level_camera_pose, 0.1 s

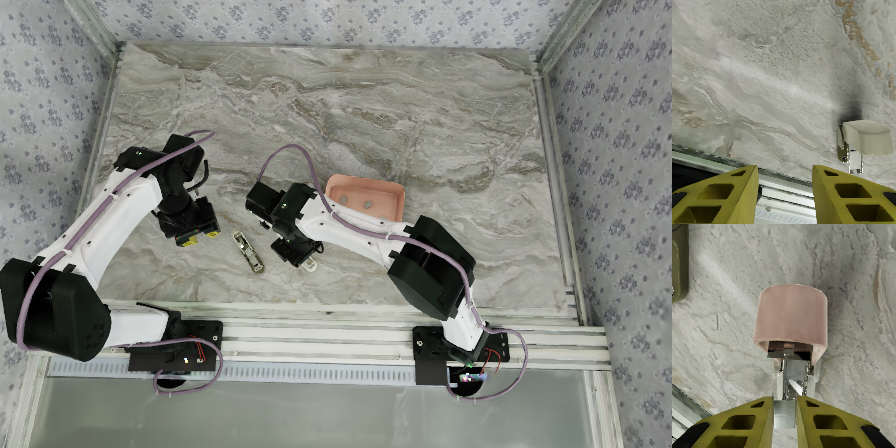R -73 859 209, -7 99 -10, 68 12 73, 11. L -273 811 236, 7 98 -17, 92 0 40, 27. Camera 909, 0 95 31, 100 0 0
R482715302493599490568512573011 L432703309507598483592500540027

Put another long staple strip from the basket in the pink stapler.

R483716302494599490568512573000
